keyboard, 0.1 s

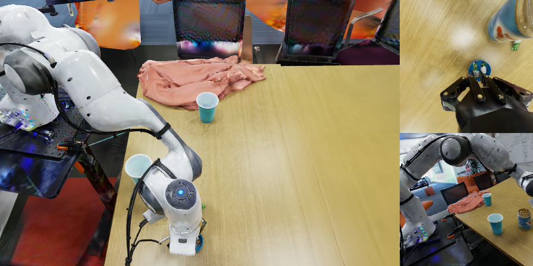R -36 896 281, 1 100 0, 76 -1 65, 20. Camera 936, 0 78 63, 100 0 0

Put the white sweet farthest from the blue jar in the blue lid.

> x16
